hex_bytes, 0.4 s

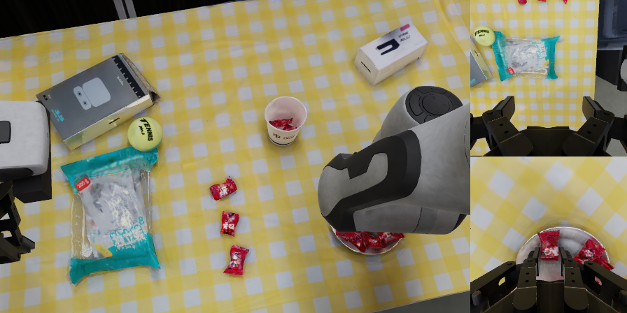R 246 845 298, 2 100 1, 74 -1 -67, 23. L -248 559 181, 2 100 2, 16 1 -99, 85. Camera 880, 0 91 41, 100 0 0

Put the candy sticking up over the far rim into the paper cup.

7FA72B41B7F3808881FF5800800800800800800000
